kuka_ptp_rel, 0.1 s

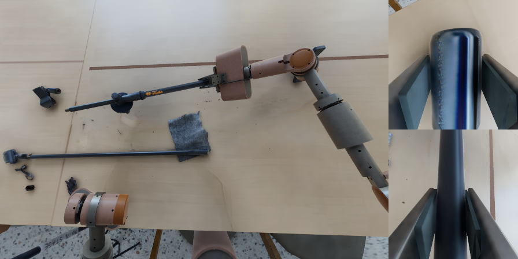R joints 156 -96 -124 -23 78 65 -109, 644 44 103, 15 78 -61, 87 19 46, 20. L joints -79 -107 119 -126 43 136 -153, 214 363 32, -22 29 -93, 50 85 15, 35. Camera 354 51 613, 23 4 -97, 1 -100 -4

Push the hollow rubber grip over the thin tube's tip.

R: GRIP(0.6)
L: PTP_REL {A1 -1.99, A2 3.00, A3 -0.84, A4 -1.25, A5 -5.60, A6 0.37, A7 8.02}
L: GRIP(0.0)
